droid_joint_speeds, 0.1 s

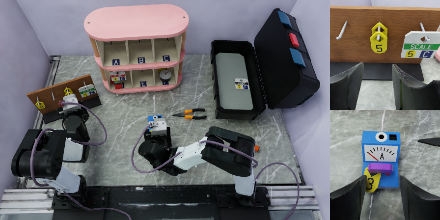R joints 70 110 45 26 61 30, 262 19 49, 95 7 -29, 9 -99 5, 48. L joints -2 88 10 74 -26 0, 352 367 123, 91 40 -3, 40 -92 -1, 41. Camera -185 13 961, 52 -3 -85, -2 -100 2

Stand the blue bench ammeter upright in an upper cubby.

[0.13, 0.07, -0.06, 0.25, 0.11, 0.05, 0.00, 0.00, 0.00, 0.00, 0.00, 0.00, 0.00, 0.52]
